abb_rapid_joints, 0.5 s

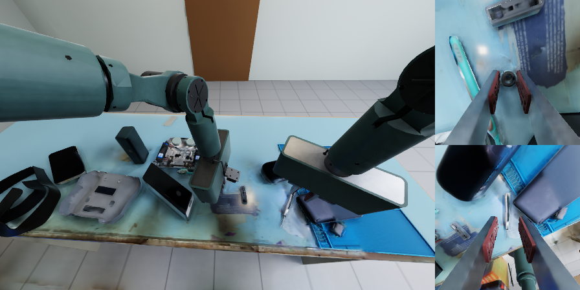R joints 104 109 97 93 8 47 45, 602 -181 77, 12 -7 -99, -54 -84 -1, 23. L joints -97 114 65 -75 -10 -57 -104, 649 0 14, -2 -14 -99, -97 26 -1, 18. Base. Camera 466 0 403, 65 2 -76, 1 -100 -2
T_ROB_R: MoveAbsJ [103.8,108.9,97.4,92.6,8.0,47.3,44.9], vmax, fine, tool0;
T_ROB_R: g_MoveTo 23.2;
T_ROB_L: MoveAbsJ [-96.6,114.0,64.9,-75.0,-9.8,-57.0,-104.0], vmax, fine, tool0;
T_ROB_L: g_MoveTo 18.3;
Set_base [0.0,0.0,0.0];

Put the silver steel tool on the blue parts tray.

T_ROB_R: MoveAbsJ [100.3,110.9,97.4,94.1,9.2,42.4,45.3], vmax, fine, tool0;
T_ROB_R: g_MoveTo 23.8;
T_ROB_L: g_MoveTo 0.0;
